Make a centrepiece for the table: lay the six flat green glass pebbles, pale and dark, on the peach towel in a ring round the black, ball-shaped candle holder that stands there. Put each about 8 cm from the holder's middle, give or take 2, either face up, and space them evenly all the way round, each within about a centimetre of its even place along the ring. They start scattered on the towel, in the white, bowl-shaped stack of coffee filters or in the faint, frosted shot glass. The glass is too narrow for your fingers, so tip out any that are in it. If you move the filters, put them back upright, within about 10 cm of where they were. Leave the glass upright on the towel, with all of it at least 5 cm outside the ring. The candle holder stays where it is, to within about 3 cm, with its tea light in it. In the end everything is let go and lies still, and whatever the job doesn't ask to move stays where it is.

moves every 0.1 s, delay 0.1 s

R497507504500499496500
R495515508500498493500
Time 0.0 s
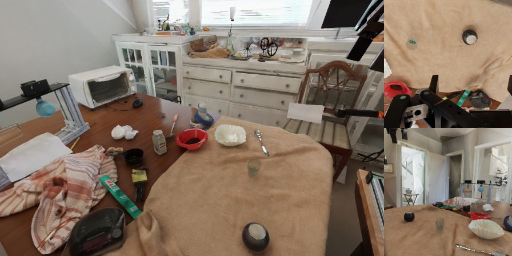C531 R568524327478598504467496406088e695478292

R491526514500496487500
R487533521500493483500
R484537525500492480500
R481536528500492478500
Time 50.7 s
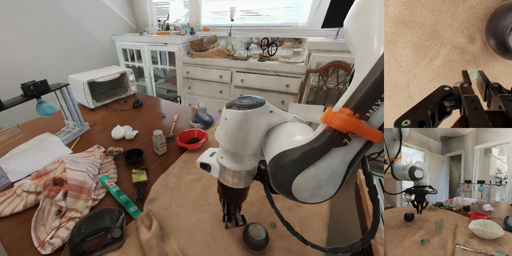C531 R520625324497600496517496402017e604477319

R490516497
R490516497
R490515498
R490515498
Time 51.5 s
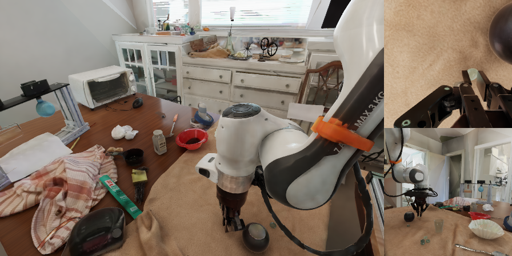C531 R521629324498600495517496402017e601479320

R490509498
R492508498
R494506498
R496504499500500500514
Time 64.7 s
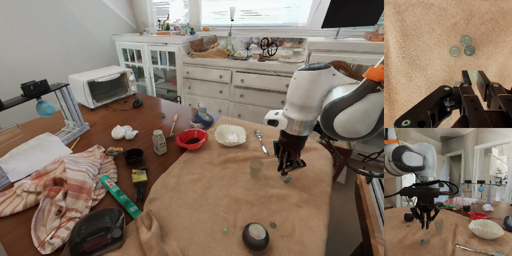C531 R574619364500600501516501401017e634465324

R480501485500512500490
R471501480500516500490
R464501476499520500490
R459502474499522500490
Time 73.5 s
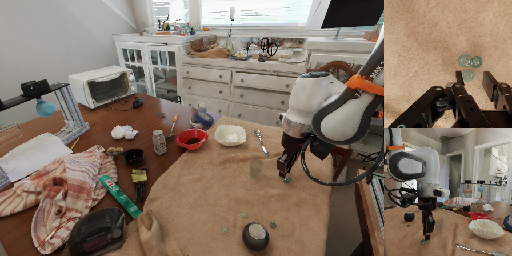C531 R580627369501600499423500436032e628467329

R494512507
R493511507
R493511508
R493509508
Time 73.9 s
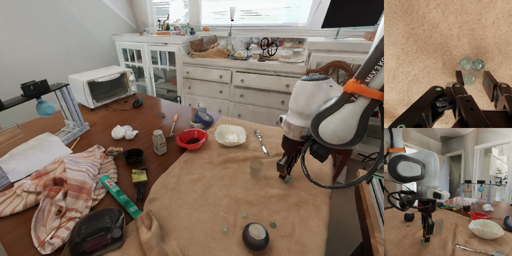C531 R580629369501600499423500436032e626468330

R493507508
R492506508
R492505508
R492505508
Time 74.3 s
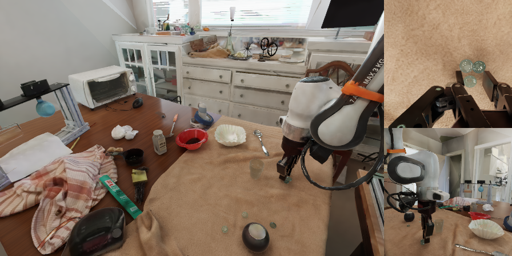C531 R580629369501600499423500436032e625468330

R493505508
R495504506
R497503503
hold
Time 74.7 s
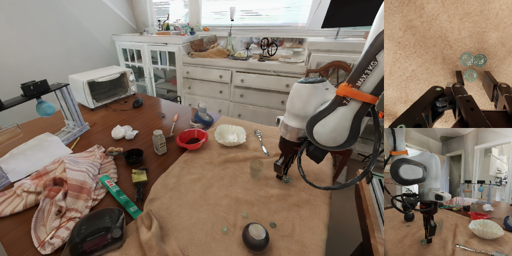C531 R578630371500600500423500436032e623469331

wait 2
R501498499
R501498499
R501498499
R501498499
R501498499
R501498499
R501498499
R501498499500500500468
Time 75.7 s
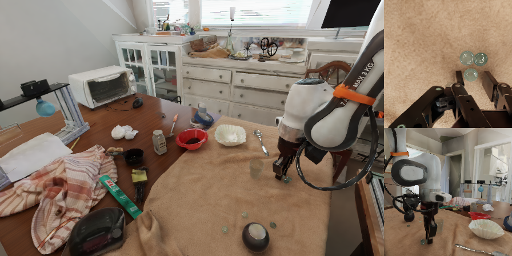C531 R578631371501600500423500436032e622470332

R501498499500500500468
R501498499500500500471
R502499499500500500481
R502499499500500500484
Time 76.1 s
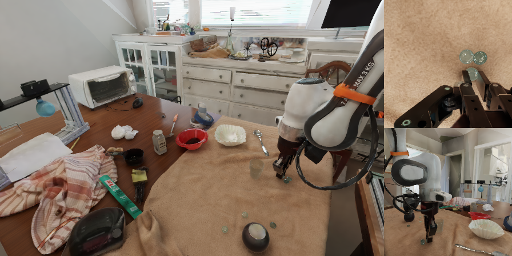C531 R578630371500600500423500436016e623469331

R502500499500500500484
R502500499500500500484
hold
hold
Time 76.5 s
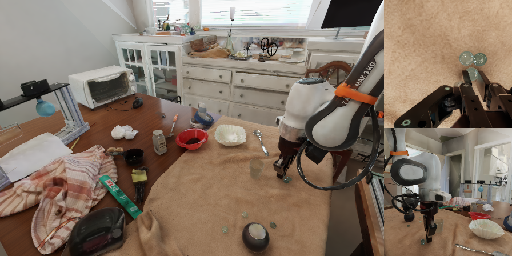C531 R578630370500600500423500436016e623469331

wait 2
R500492501
R500484501
R500472500
R501462498
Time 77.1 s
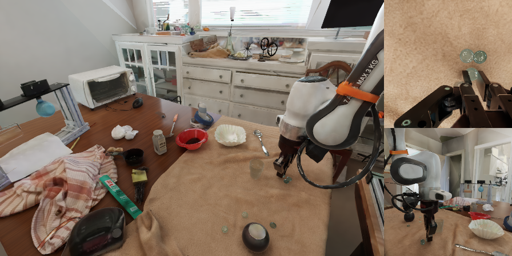C531 R578628372499600501424500436016e626468330

R501468495
R502478494
R503489493
R504497494499501497490
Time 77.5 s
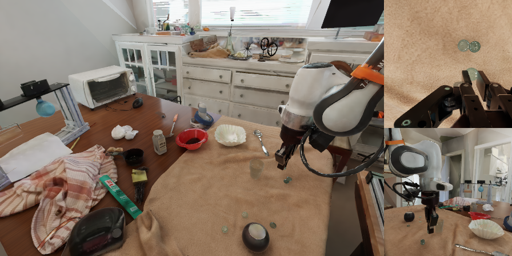C531 R578620372497600501424499435016e633465326

R503500495499501496490
R503501496499501496490
R501500498
hold
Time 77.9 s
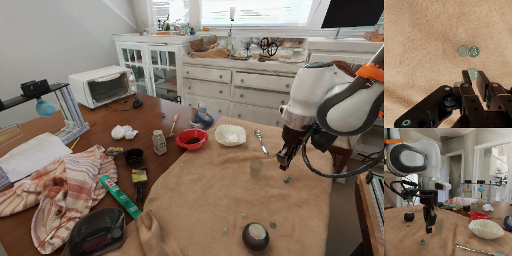C531 R579620370500600500423500436016e635465326

R498498502
R498498503
R498499503
R498500502
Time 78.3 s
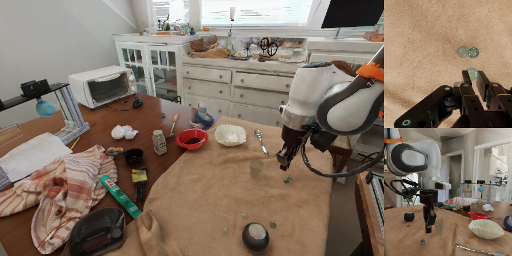C531 R579620371501600500423501436016e635465326

hold
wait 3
R496498491
R491495483500499500490
R485494471500498500490
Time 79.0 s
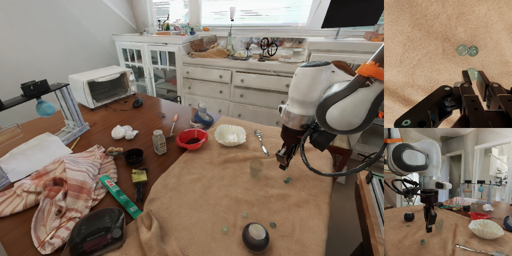C531 R578619370501600500423501436016e635465325

R480493462500497501490
R478493456500497501490
R479494453
R481494452500497501490
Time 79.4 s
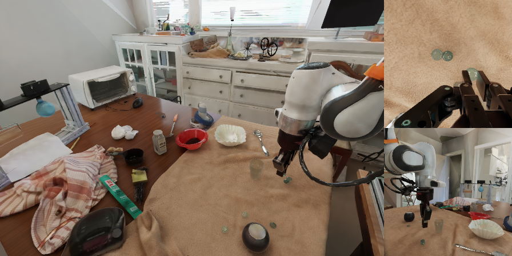C531 R570618359501600500425501434016e634464323

R483495453
R483495454500497501490
R484495454
R483495454500498500490
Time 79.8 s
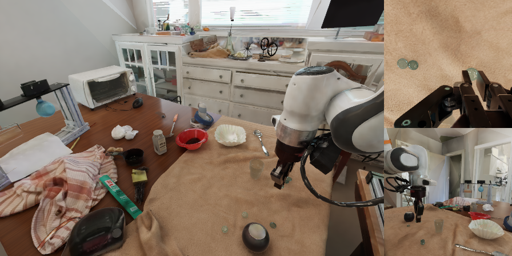C531 R563617346501600500428501431016e633464319

R482495454500498500490
R480495455499498500490
R479495456499498500490
R478495457499498500490
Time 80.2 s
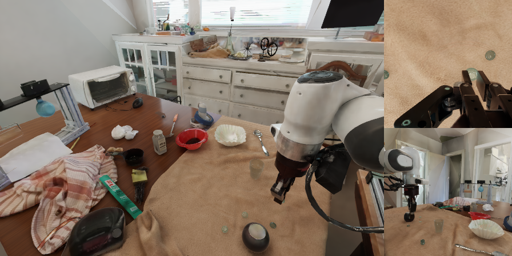C531 R557616333501600501430501429016e633464316

R477496456499498500490
R476498455
R476500454499498500490
R476501454
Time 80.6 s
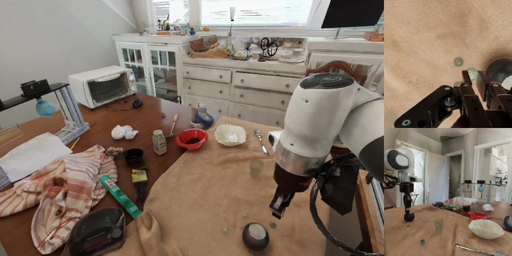C531 R551613320500600501432501427016e631464314

R476502454499498499490
R476503455
R475503455499498499490
R475509457
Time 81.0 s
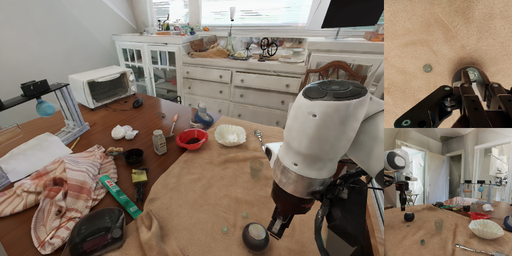C531 R544612307500600501434500425016e627465312

R476516458499497499490
R482528468
R487535478
R491537486
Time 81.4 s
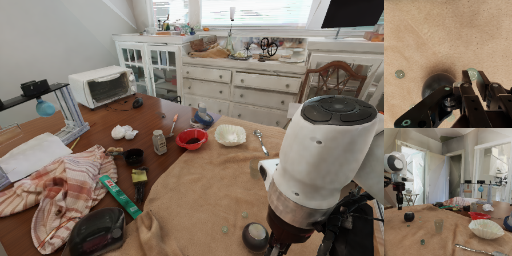C531 R539616298501600501436502423016e620468310

R491535491
R492531494
R493526495
R493521496
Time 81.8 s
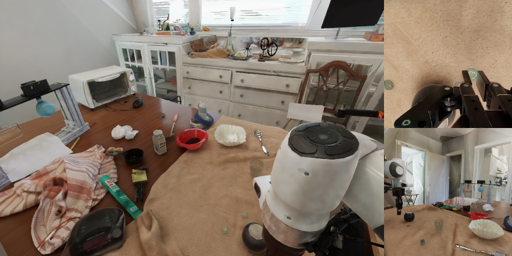C531 R539624297503600501436503423016e613471310

R494516496
R494515496
R494514496
R495514496
